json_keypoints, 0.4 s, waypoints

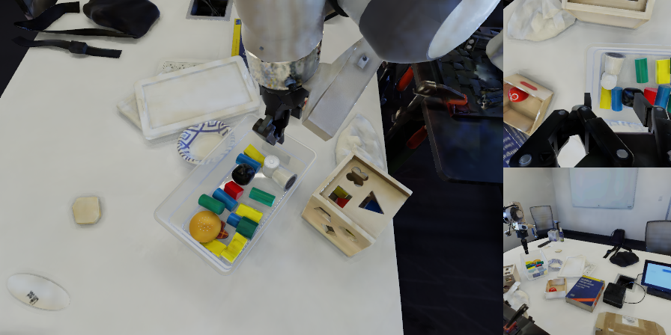R 516 244 234, -14 -14 -98, 52 83 -19, 54. Camera 557 542 647, 4 -45 -89, -100 -7 -1
{"arm": {"points": [533.1, 260.1, 351.5, 497.3, 212.9, 240.8, 535.7, 274.6, 226.8]}}

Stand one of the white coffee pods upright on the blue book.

{"arm": {"points": [556.7, 304.6, 301.3, 511.7, 250.5, 197.3, 555.0, 306.9, 175.7]}}
